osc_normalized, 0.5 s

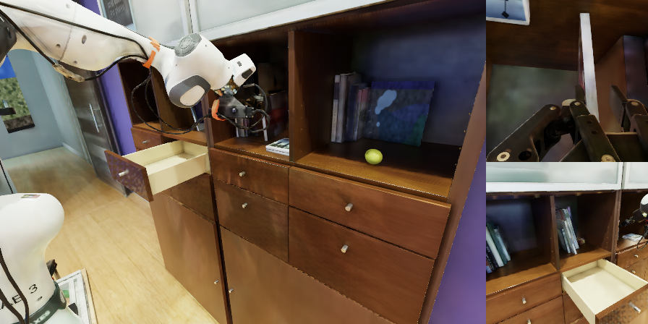R 716 21 115, 79 21 -58, -29 96 -5, 31. Camera 177 -605 252, 55 75 -36, 79 -61 -7

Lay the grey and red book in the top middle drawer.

[0.093, 0.030, -0.021, -0.006, -0.002, -0.002, 0.29]
